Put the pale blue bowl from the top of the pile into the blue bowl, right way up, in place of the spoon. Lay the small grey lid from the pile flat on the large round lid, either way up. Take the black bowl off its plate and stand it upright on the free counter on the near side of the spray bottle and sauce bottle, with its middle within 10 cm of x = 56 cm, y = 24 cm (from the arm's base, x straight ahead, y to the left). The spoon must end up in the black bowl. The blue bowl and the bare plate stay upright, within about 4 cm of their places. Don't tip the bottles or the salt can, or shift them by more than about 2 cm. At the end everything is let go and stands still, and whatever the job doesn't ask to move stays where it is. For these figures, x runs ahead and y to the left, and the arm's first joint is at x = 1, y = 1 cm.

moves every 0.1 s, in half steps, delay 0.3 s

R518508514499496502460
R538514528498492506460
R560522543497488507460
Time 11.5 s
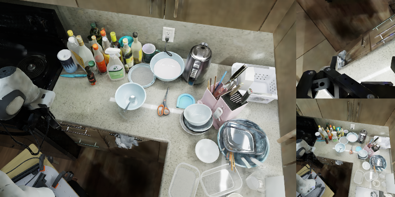C563 R394741339514598485436521574088e339651241

R580526553494486510460
R589530557494486510469
R592532562493484512479
R591532564493484512489
R589530563493484512500
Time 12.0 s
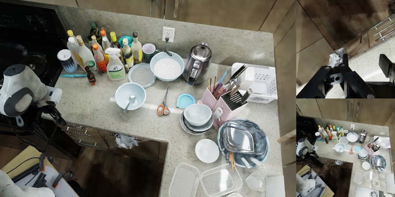C563 R402745345512598485432519571046e345648249

R589530563494482510500
R591530564494482510500
R589528563494482510500
R589530563496482511500
R591530564496482511500
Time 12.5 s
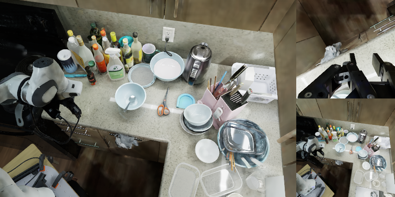C563 R416750355506598483425516564034e359645265

R590530561494482510500
R591530559494484510500
R589530559494484510500
R588530554492484510500
R588528554491482512500
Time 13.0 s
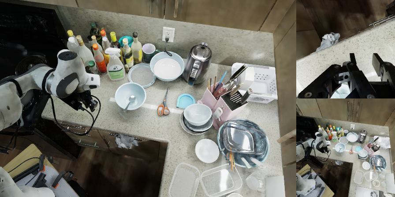C563 R429755365502598482419512557034e373647278

R588528554491482512500
R586528553491482512500
R588528554491482512500
R590530555489482511500
R588530554492484510500
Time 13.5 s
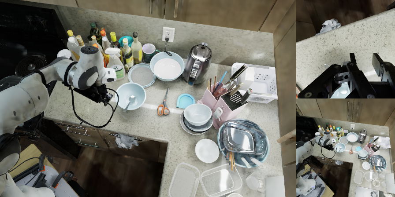C563 R444761376497598480413507549034e388654292

R590532555492484510500
R590532555491484512500
R585530551492484510500
R568524540493488508500
R554528532493490506500
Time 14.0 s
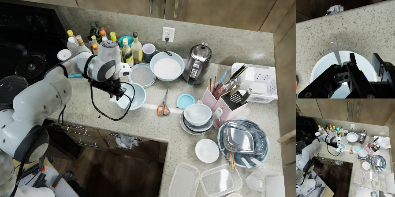C563 R457765385493597477409504541034e400665302

R544530524492490503500
R537528521493490502500
R530526516493490502500
R524518510494492500500
R518516503494494500500
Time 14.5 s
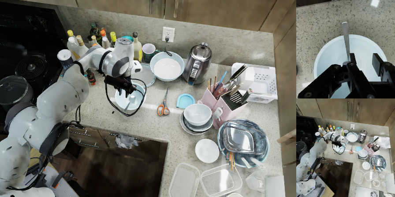C563 R467771392490596475407499537034e409678310

R516516498494496498500
R513516494494496498500
R511516494494496498500
R511514494494494498500
R511516494494494498500
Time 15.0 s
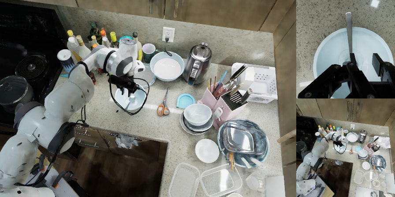C563 R469775395489596475406498535034e412685314

R511514494495496496500
R510512491495496496500
R510508491495496496500
R511504494495496496500
R511504494495496496500
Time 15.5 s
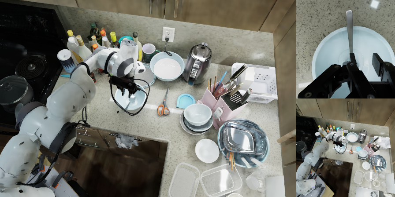C563 R469777395488596474406498535034e412686314

R511502494495496496500
R509502493495496496500
R507502494
R504502495
R501500496
hold
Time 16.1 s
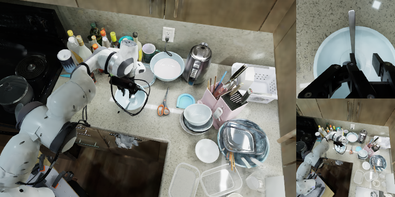C563 R470778394490596473406499534034e412687315

hold
hold
hold
hold
hold
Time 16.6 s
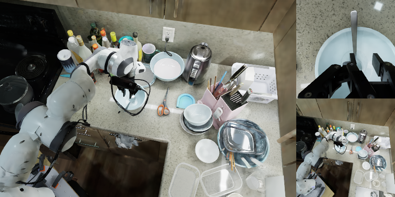C563 R471778394490596472406500533034e412687315

R501512496500496500500
R504522491499492502500
R506540485499488502500
R507554481497486501500
R505560481500488500500
R502560484503492499500
R500550485
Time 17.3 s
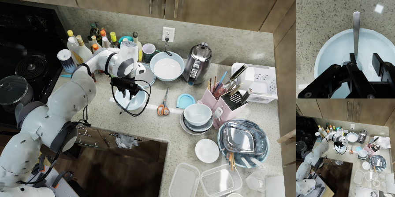C563 R471781392491595470404500528034e412688316

R499540487
R498530488
R497524490
R497522490
R498516493
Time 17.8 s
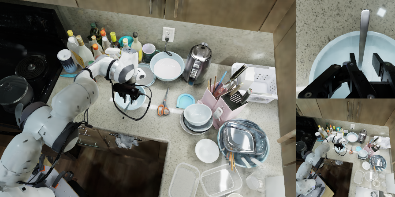C563 R471790390492595468403500525034e413690316

R498514493
R498514493
R500514494
R500512494
R500510494
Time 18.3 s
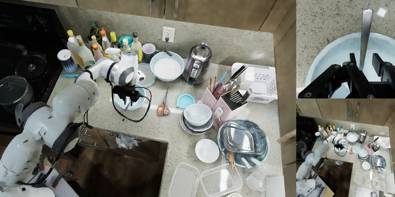C563 R471793389492595468403500525034e413690315

R500506496
R499504497
R499504497
hold
R498500495
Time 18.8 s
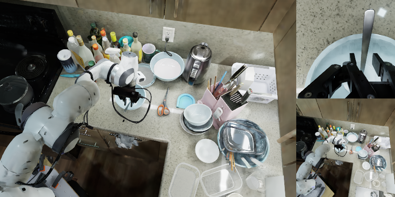C563 R471795388492595468403500525034e414690315

R498496495
R495492496
R494492498
R496494500
R495498502
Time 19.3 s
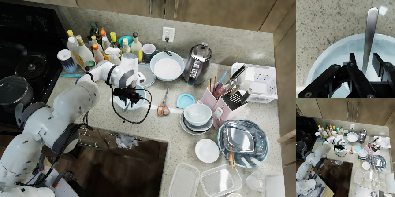C563 R472796388492595470403500525034e414689315

hold
R499504502
R502504501
R504502501
R503502503
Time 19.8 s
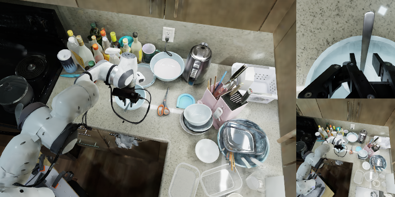C563 R471795388492595470403500524034e413687314

R501502503
R500502504
R500502504
R501502503
R503502503
R503502503
R503502503500502500465
R503502503500502500465
R503502503500500500468
R501502503500500500478
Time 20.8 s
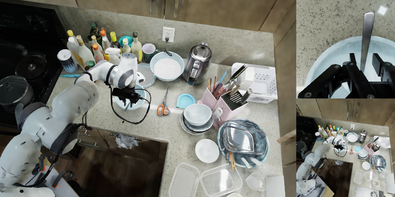C563 R471795388492595470403500525033e413687314

R501502503499500502488
R499502502499500502489
R499488497499500502489
R497474492499500502489
R495444491512500498490
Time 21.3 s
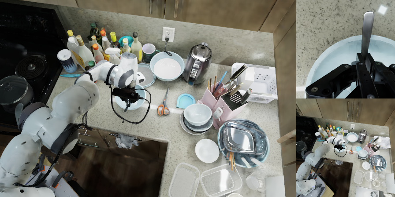C563 R471795388492595471403500525010e413687314

R494414489526500495490
R477400487540498490490
R456396474549498491490
R418420461546494492490
R389448448541492495490
